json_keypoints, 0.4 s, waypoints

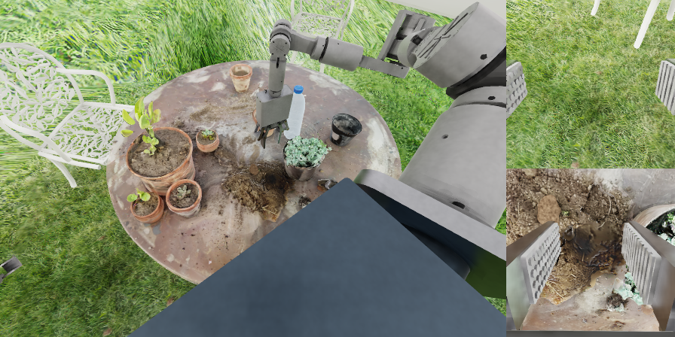R 442 -408 167, 0 -1 -100, -19 -98 1, 43. L 602 450 41, 73 2 -68, 2 -100 -1, 81. Base. Head -36 54. Camera 47 -36 777, 45 -35 -82, -59 -81 1
{"right": {"points": [441.5, -406.7, 286.8, 447.9, -377.3, 166.4, 435.9, -439.3, 167.2]}, "left": {"points": [513.8, 447.2, 122.4, 602.5, 399.3, 40.2, 600.8, 499.7, 41.1]}, "base": [0.0, 0.0, 0.000], "head": [-0.622, 0.950]}

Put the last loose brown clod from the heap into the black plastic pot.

{"right": {"points": [451.2, -354.4, 230.6, 460.2, -324.3, 110.4, 443.9, -386.7, 110.9]}, "left": {"points": [513.8, 447.2, 122.5, 602.6, 399.2, 40.4, 600.8, 499.7, 41.3]}, "base": [0.0, 0.0, 0.001], "head": [-0.619, 0.948]}
